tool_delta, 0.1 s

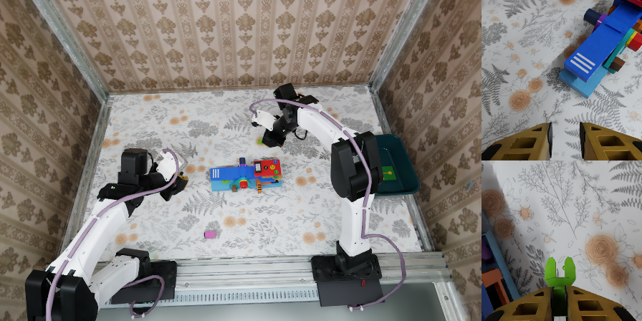R 67 836 556, -45 88 13, 34 3 94, 9. L -199 789 393, 54 67 51, 69 0 -72, 21. Camera 939, -2 87 49, 100 2 0

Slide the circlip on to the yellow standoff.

R476467454511504487491 L500500500500500500499
